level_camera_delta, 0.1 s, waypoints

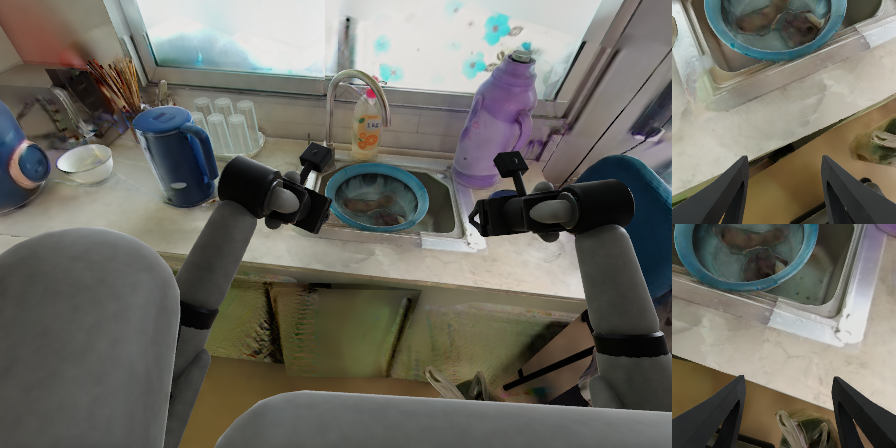R 311 458 469, -14 74 66, 98 1 20, 55. L -28 450 466, 34 75 57, 86 0 -51, 45. Base. Camera 862, 2 72 70, 100 -3 0

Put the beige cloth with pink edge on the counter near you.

R499500500500500500499 L499500500500500500499 B515499496
